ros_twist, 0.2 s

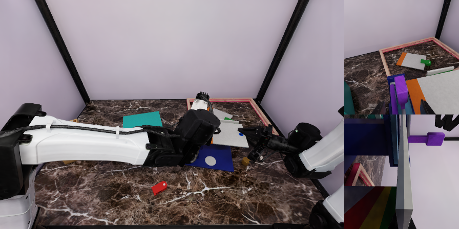R 310 -264 153, 49 87 0, 0 0 100, 5. L 283 -90 238, 90 -34 -29, -35 -94 0, 40. Camera -89 1 581, 76 1 -65, 0 -100 -1

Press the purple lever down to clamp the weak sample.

right_twist: {linear: {x: 0.004, y: 0.023, z: -0.003}, angular: {x: 0.00, y: 0.00, z: 0.00}}
right_gripper: {position: 0.000}
left_twist: {linear: {x: 0.001, y: 0.002, z: 0.001}, angular: {x: 0.00, y: 0.00, z: 0.01}}
left_gripper: {position: 0.040}
